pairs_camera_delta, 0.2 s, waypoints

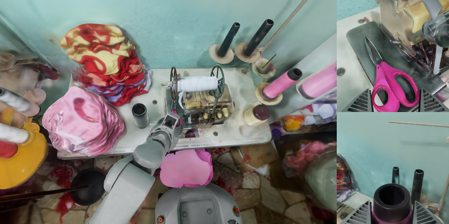R 472 -126 410, -52 -53 67, 84 -48 27, 59. L 19 51 691, 23 -22 95, 88 45 -11, 68. Camera 771, 8 -38 -92

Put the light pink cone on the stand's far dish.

R: position x=+2 y=-12 z=+5 rotation rx=+0.0 ry=+0.1 rz=+0.0 grip=-40 | L: position x=+0 y=+0 z=+0 rotation rx=+0.0 ry=+0.0 rz=-0.1 grip=+15
